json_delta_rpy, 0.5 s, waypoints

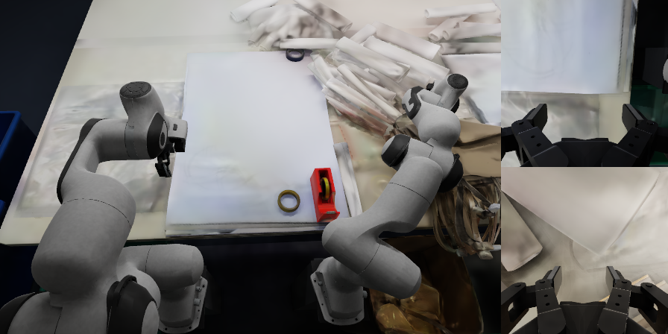R 686 -819 51, 29 -21 -93, -36 -93 10, 52. L 334 278 301, 0 2 -100, -100 2 0, 85. Camera -148 31 1096, 49 -2 -87, -5 -100 -1

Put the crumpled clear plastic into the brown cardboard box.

{"right": {"position": {"x": 11.4, "y": -2.8, "z": -22.3}, "rotation": {"roll": -1.1, "pitch": 0.0, "yaw": 0.4}}}
